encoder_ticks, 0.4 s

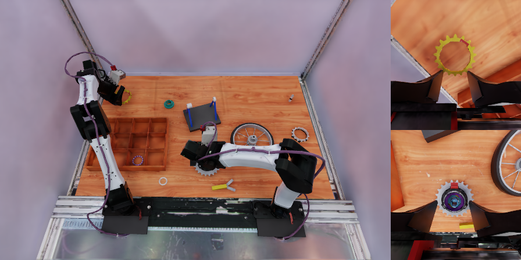R joints 67 97 62 -38 35 60, 197 -18 65, 62 1 -79, 2 -100 0, 87. L joints 20 142 131 -59 23 52, 522 447 57, 42 -27 -87, -58 -81 -2, 68. Camera -181 8 936, 51 3 -86, 2 -100 -2
2815,3150,2757,1618,2448,2735,87,2273,3665,3542,1372,2315,2635,68

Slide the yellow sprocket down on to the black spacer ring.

2746,2960,2697,1552,2424,2622,88,2214,3452,3263,1460,2266,2493,26
